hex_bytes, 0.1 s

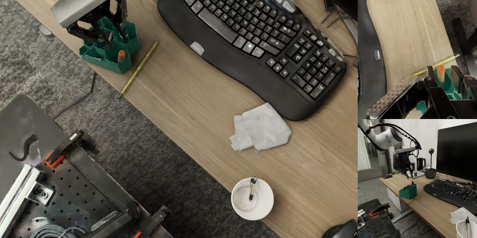R -133 877 338, 37 85 -37, -82 11 -56, 29. Camera 1052, 0 98 18, 100 0 0

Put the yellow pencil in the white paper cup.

82B8238587E177E8CFAAA
